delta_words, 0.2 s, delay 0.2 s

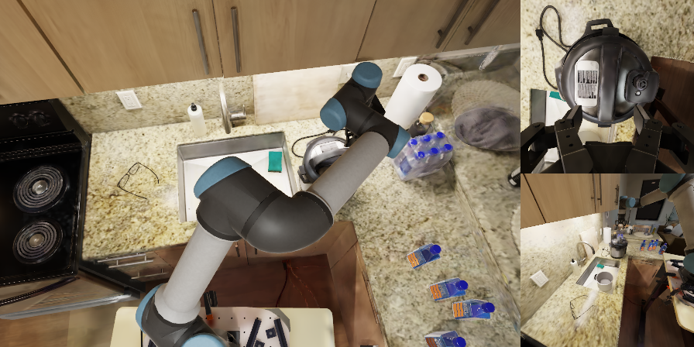R 280 942 619, 0 100 0, 29 0 -96, 59. Camera 1501, 0 89 45, 100 0 0

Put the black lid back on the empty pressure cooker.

done
